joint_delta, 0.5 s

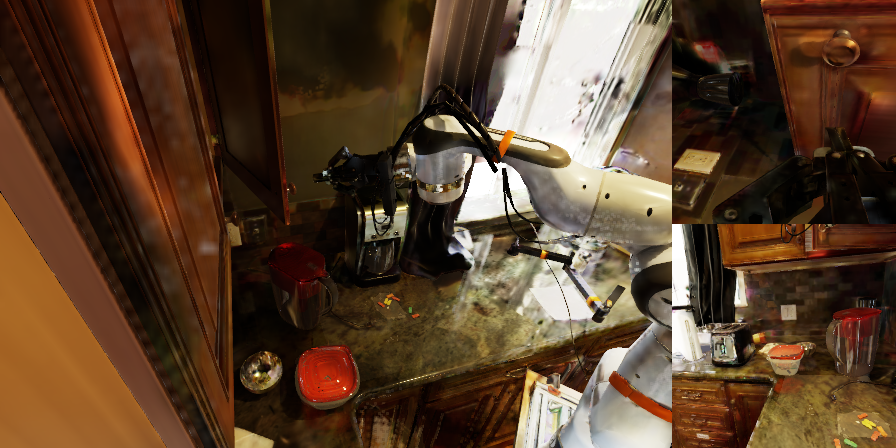R joints -7 -5 2 -100 79 145 4, 727 22 581, 85 49 -19, 16 10 98, 0. Camera 303 596 922, 45 -70 -56, -84 -54 0

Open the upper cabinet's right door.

R498499502500500500500501
